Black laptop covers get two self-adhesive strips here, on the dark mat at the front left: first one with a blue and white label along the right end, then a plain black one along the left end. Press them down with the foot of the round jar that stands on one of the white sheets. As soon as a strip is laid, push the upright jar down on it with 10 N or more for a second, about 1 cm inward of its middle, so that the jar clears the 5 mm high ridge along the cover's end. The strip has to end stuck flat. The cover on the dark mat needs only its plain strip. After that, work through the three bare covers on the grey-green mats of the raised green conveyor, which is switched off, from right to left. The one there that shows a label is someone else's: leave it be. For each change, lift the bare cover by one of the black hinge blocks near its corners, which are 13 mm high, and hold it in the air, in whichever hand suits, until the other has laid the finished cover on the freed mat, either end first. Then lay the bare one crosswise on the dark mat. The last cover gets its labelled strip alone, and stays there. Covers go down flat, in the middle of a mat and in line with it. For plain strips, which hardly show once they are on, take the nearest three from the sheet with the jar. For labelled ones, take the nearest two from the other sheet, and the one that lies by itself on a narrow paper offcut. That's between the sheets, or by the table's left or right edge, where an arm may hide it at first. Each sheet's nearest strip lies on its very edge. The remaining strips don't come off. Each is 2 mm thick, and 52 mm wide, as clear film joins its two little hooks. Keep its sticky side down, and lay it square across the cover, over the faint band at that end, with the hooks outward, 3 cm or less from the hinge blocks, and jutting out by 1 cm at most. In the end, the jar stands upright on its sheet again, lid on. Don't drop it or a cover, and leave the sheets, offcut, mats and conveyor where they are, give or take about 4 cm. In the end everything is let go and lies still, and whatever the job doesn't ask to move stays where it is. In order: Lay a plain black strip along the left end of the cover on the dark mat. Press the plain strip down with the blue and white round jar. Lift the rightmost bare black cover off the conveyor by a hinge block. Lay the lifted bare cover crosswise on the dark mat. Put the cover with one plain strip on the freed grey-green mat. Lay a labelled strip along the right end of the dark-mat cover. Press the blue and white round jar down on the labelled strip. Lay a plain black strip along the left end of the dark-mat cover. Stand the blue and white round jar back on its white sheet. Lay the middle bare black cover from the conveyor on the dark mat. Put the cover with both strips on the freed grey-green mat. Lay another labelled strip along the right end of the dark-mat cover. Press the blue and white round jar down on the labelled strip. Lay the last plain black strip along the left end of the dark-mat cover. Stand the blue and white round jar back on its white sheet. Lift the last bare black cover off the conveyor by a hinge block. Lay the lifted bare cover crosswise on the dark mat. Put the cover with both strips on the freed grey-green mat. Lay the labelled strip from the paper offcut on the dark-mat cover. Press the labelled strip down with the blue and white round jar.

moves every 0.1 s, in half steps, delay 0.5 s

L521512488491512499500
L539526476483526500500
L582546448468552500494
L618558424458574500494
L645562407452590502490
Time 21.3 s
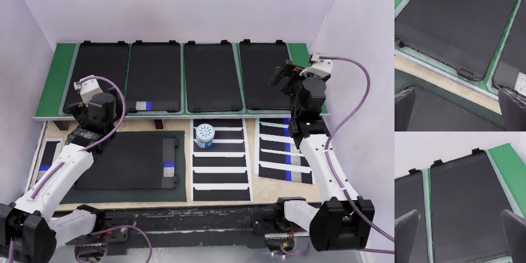C560 R580666401515506599596523484090 L427690380463540584590492544090

L651562402451594507493
L651564402450596511490
L650558403454596516494
L648552409457594519491
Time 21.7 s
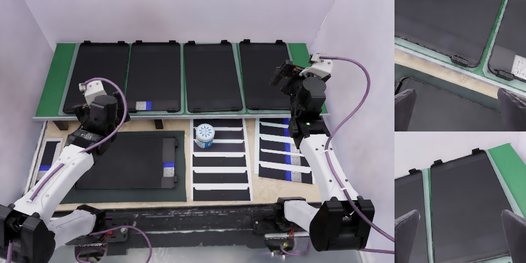C560 R580666401515506599596523484090 L432693376473547584594495533087

L649540412460594521494
L648534414465594524495
L645534414469594527500
L640538411470596532500
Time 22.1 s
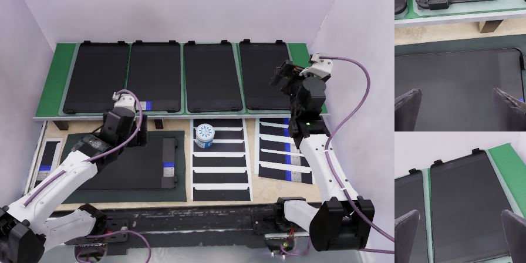C560 R580666401515506599596523484090 L457705361512569571598501482074

L634538412472596536500
L632538412474596540500
L627538411477596543500
L625536417482588539500
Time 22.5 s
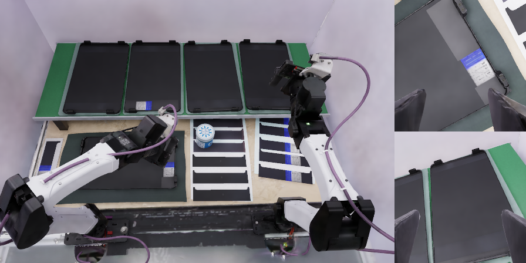C560 R580666401515506599596523484090 L477712349528583548583504444068

L625532422486582537500
L602522440491562526500
L580512454494546518500
L535502471496526512500
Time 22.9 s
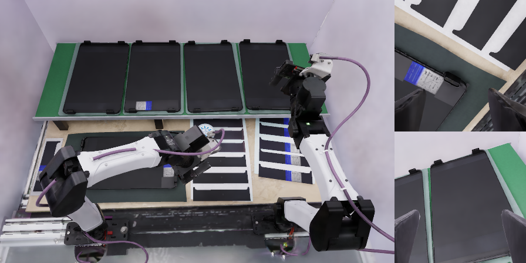C560 R580666401515506599596523484090 L502721336526595518542506409068

L512492484497514508500
L498490489498508503500
L498490489498506503500
L501490491
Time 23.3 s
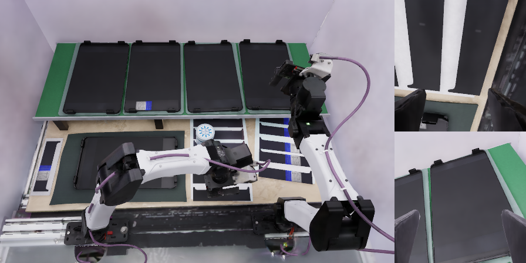C560 R580666401515506599596523484090 L522728326516599506507505400068

L501490491
L504490491
L504494491
L503498492
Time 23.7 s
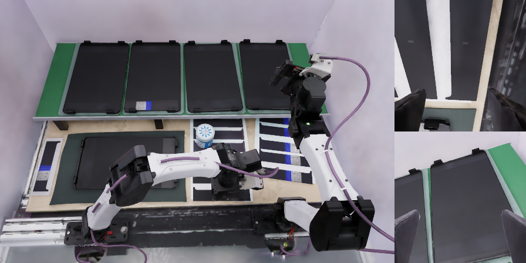C560 R580666401515506599596523484090 L523728325514599505503505400068

hold
hold
hold
hold
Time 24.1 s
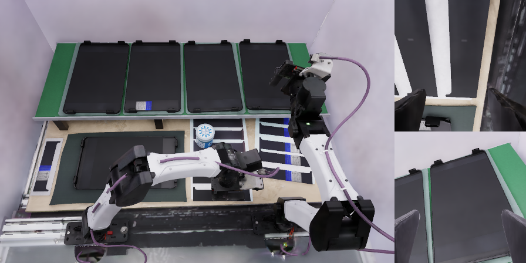C560 R580666401515506599596523484090 L523727325513599505502504400068

hold
L499510502499500502500
L499518502499500504500
L496536502496500509500
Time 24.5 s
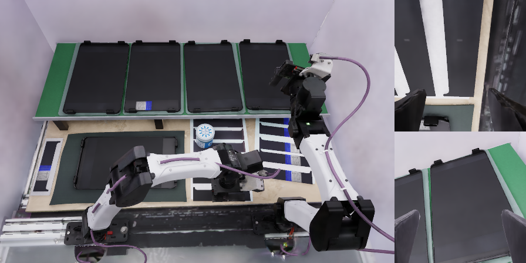C560 R580666401515506599596523484090 L523727324513599504501504400068

L494550501495498514500
L492548501495498514500
L492538501496498512500
L493518503498498506500
L498502503
L498496503
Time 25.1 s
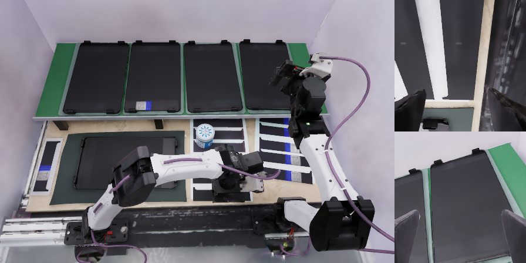C560 R580666401515506599596523484090 L523731324509600502500502400068

L498496503
L498496503
L497496505
L498496503
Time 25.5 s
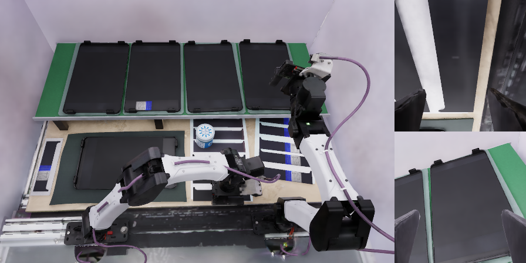C560 R580666401515506599596523484090 L523736324504600501500501400068

L498496503
L498496503
L498496503
L499496502
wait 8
L499502502
L497506500500500503500
L494514501499500504500
L493522500498500506500
L490528500499500509500
L491534499497500510500
L490536497497500510500
L490536497497500510500
L491530499499500509500
L491526499497500508500
L491526499497500508500
L491526499497500508500
L491526499498500506500
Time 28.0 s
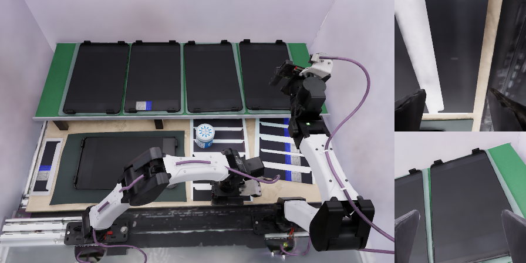C560 R580666401515506599596523484090 L522737323502600500500500400068

L493522500498500506500
L496512499
L496512499
L496512499
L496512499
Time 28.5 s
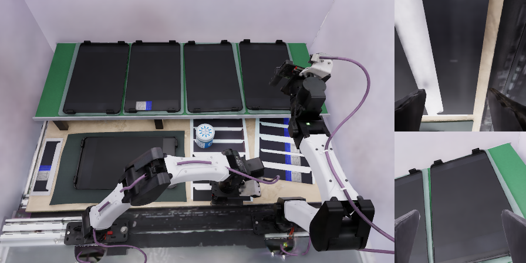C560 R580666401515506599596523484090 L522739323501600500500500400068

L496510499
L496512499
L496510499
L496510499
L496510499
L496510499
L496510499
L496510499
L496508499
L497508500500500503495
L497508500500500503495
L496508499499500502492
L496506495499500502495
L496508495497500500495
L496508492
L497508490
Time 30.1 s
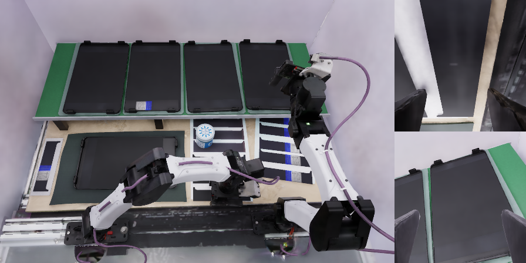C560 R580666401515506599596523484090 L522740323500600500500500400065

L497508490
L497508490496500502495
L497508490496502502495
L497508490496502502490
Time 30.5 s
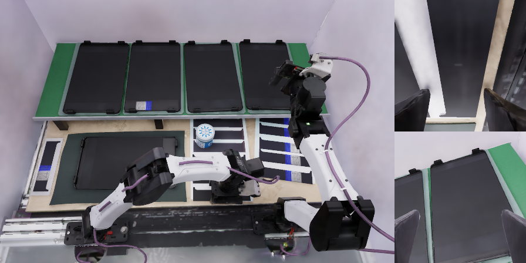C560 R580666401515506599596523484090 L522740324500600501501501400059

L495508489496500502490
L497508488494500501490
L497508488496500502490
L497506490497500500495
L498502489497500500495
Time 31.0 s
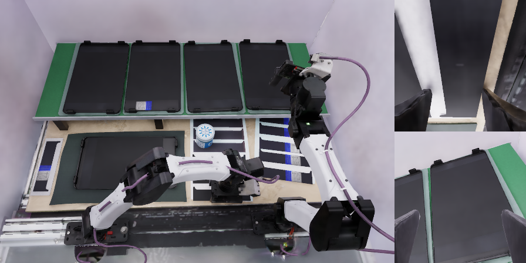C560 R580666401515506599596523484090 L522740325500600501501501400055

L499494492497500498495
L500486493498500496505
L503478495499500494500
L505468496500500490500
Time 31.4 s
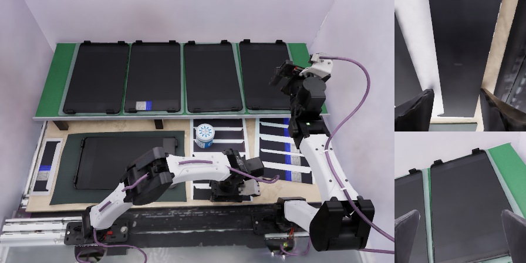C560 R580666401515506599596523484090 L522740325500600501501501400051

L505464496500500490500
L507460497500500490500
L506462495500500490500
L506462495500500490500
L506462495500500490500
L506462495500500490500
L508460496500500490500
L507462497500500490500
L506464502503500490500
L504472505505500493500
L503484507505500496500
L503498507
L500506507
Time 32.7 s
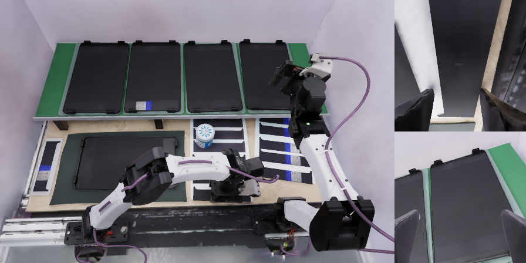C560 R580666401515506599596523484090 L522739324501600499501499400051

L501506506
L501506506
L499506504
L500506503
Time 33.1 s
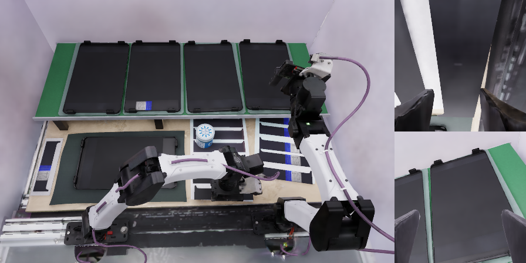C560 R580666401515506599596523484090 L522734324506600500501500400051

L502506501
L502506501
L502506501
L502506501
L498494499498500503500
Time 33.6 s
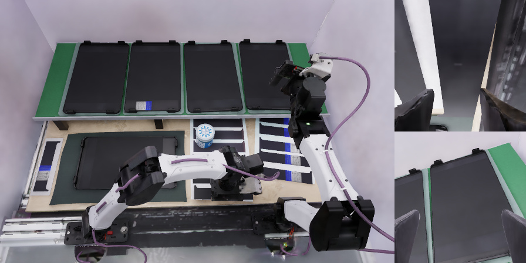C560 R580666401515506599596523484090 L522734324506600500501500400051

L494484498498498506500
L466462500497484508500
L437444502496472509500
L391442511495450507500
L359434522498432499500
L329444530501422496500
L325458532503420492500
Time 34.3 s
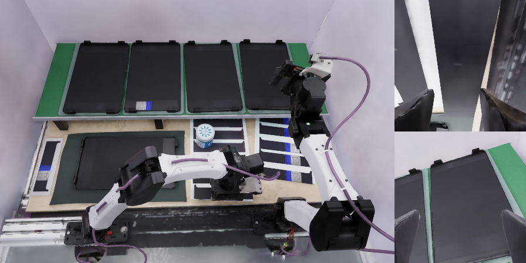C560 R580666401515506599596523484090 L522733324505600501501501400051

L324480529502422494500
L324494527501424498500
L326498530501428498500
L327498532502430497500
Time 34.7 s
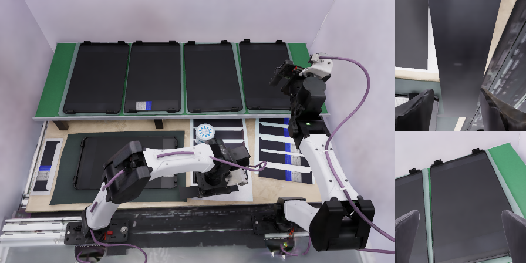C560 R580666401515506599596523484090 L502727327499600499528499404051

L329496543502432497500
L330498548502434497500
L332502550503438500500
L329506540501442498500
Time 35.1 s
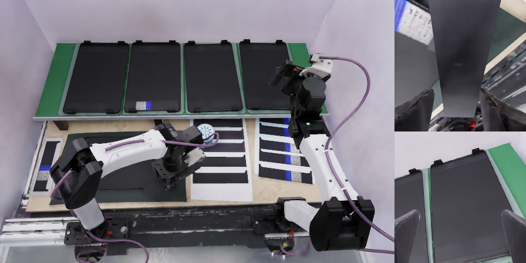C560 R580666401515506599596523484090 L472724332499600498564499423051

L334512519503444500500
L339516505503444500500
L378520489501456498500
L411520483500468500500
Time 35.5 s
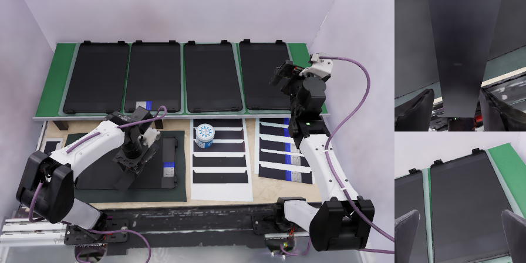C560 R580666401515506599596523484090 L443724341500600500591500459051

L458516487498488499500
L486512492
L498510496
L501508496
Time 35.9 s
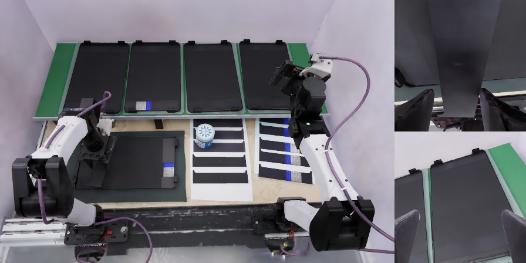C560 R580666401515506599596523484090 L416725343500600501600500496051

L503508495
L503508495
L503508495
L502506497
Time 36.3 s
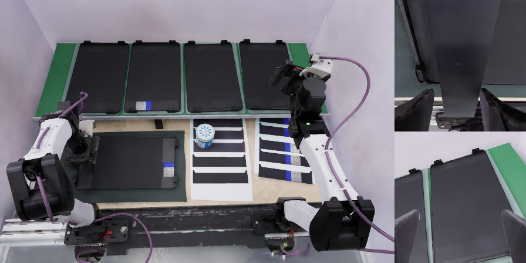C560 R580666401515506599596523484090 L411726342500600501600500503051

L501502498
hold
hold
hold
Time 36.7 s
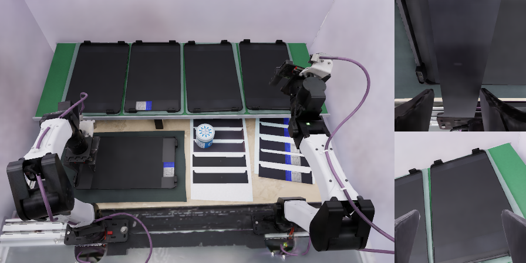C560 R580666401515506599596523484090 L411727342500600501600500502051

L500504503
L501506506
L496516512
L494524518
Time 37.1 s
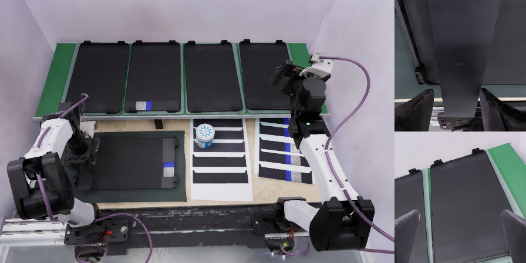C560 R580666401515506599596523484090 L411727342500600500600500501051

L492530521
L491530523
L493530520
L494530515
L495528511
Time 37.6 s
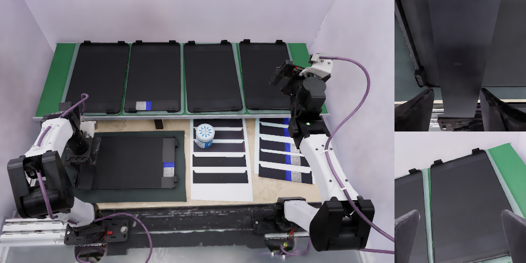C560 R580666401515506599596523484090 L411729343500600499600500501051

L495526507
L495522507
L495520507
L497516505
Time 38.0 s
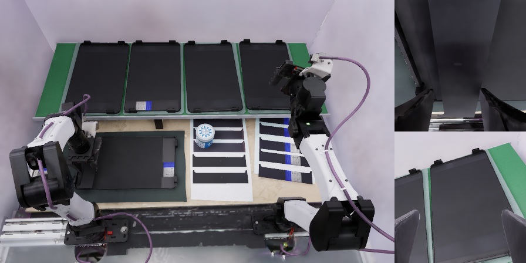C560 R580666401515506599596523484090 L410734345501600499600499500051

L497512505
L497512505
L497512505
L497512505
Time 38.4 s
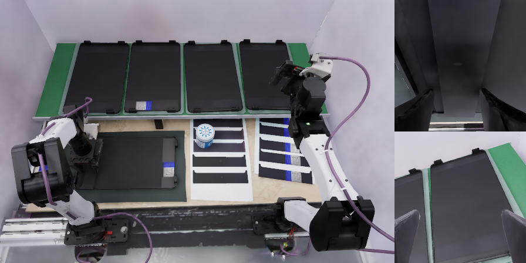C560 R580666401515506599596523484090 L410737345501600499600499500051

L497512505
L497512505
L497512505
L497512505
L497510505
L497512505
L497510505
L497512505
L497512505
L497512505
L497508505
L497506505
L498504503503498502514
L498502503503498502511
L499500504503498502509
L505498503
L506492502
L505486503
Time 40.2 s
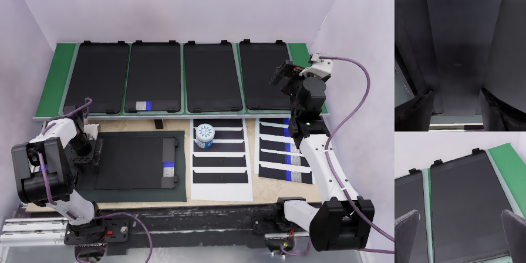C560 R580666401515506599596523484090 L410738345501600499600499500051

L506468502
L506452502
L512424501501498498500
L516400502503496500500
L548398515510488500505
L582406516513480499505
L626428526518478498511
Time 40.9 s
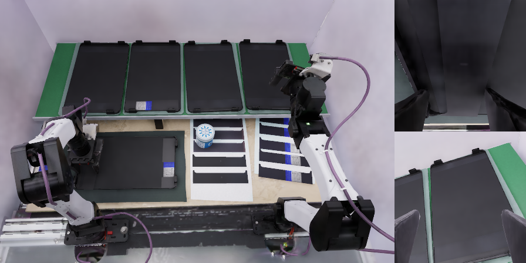C560 R580666401515506599596523484090 L409737345500600499600500500062

L651444536526476499508
L665452544530478499513
L666452550533478502508
L662450559538478502513
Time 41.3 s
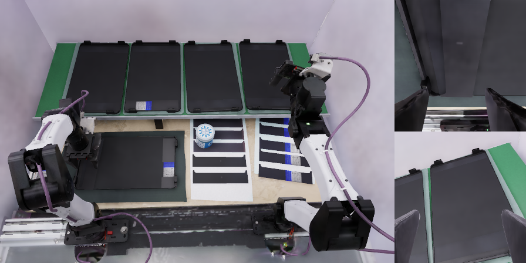C560 R580666401515506599596523484090 L413726347499600503600501501066

L660452565538480502508
L658458564536480501508
L660462562535482503500
L658460561536482501500
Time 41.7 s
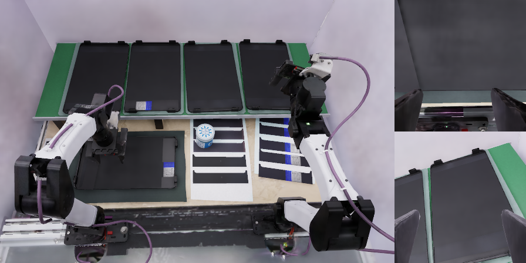C560 R580666401515506599596523484090 L438722350501599510600499501080

L661456561538484502500
L662456562539486501500
L662458559539488501500
L654470553534490500500
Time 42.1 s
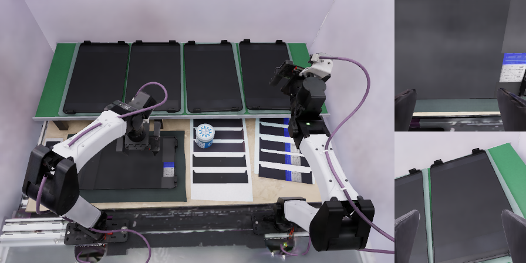C560 R580666401515506599596523484090 L461718355500598522600500500089

L644482546530492499500
L606494534524492500500
L576498525519494501500
L536488516514492500500
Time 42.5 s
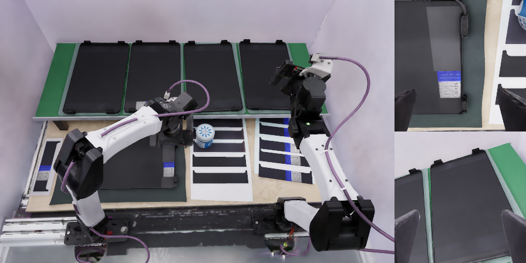C560 R580666401515506599596523484090 L492715363500593537600500500090

L517476514513492499500
L506468512513492499500
L505468511513494499500
L505468511511494498500
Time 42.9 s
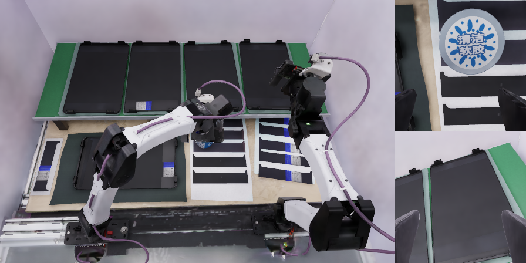C560 R580666401515506599596523484090 L512719367501590544600500498090

L506470509511494498500
L505472506510496500500
L502480504507498500500
L498490499
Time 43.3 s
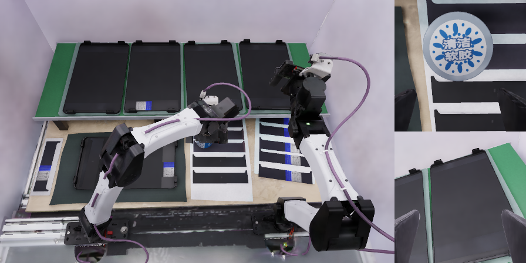C560 R580666401515506599596523484090 L513719368500589545600500500090

L496496499
L497496500
hold
hold
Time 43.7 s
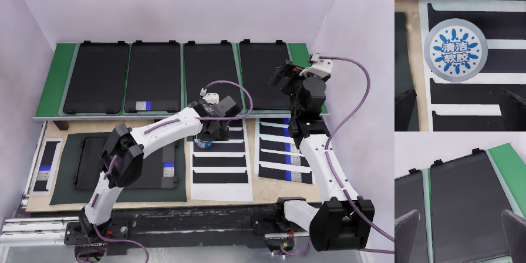C560 R580666401515506599596523484090 L514717369500587549600500501090

hold
hold
hold
hold
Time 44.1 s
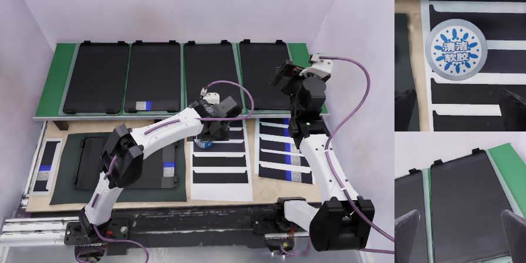C560 R580666401515506599596523484090 L514716369499587550600500502090

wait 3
L500502503
L499506504
L500518510
L500530514
L499544522
L498556523
L497560528
L496564529
L495570531
L496576529494502505500
L496576527494502505500
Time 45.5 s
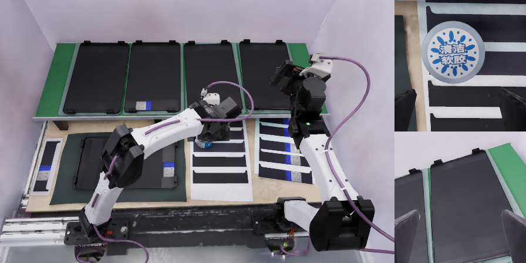C560 R580666401515506599596523484090 L515718370500586551600499502090

L495574524492502504500
L496564519492504504500
L497560515492504504500
L497554508494504505500
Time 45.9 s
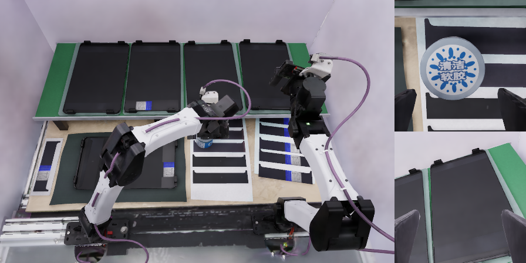C560 R580666401515506599596523484090 L515720374501585552600497502090

L499548504494504505500
L499544502495502504500
L497544500495502504500
L497544500494502505500
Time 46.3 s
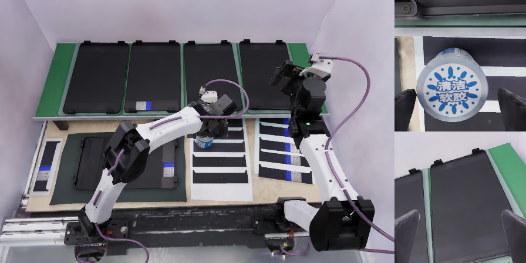C560 R580666401515506599596523484090 L515724378501585552600498503090

L496544499494502505500
L494542498494502505500
L494530498495502504500
L497512500
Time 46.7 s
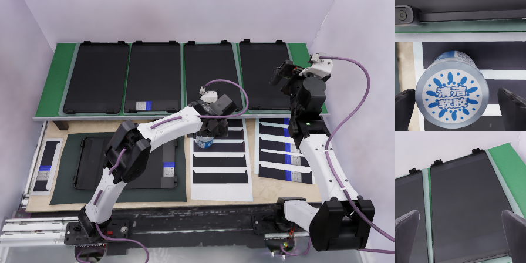C560 R580666401515506599596523484090 L515725379501585552600498502090

hold
L502494504
L502494501
L502494501
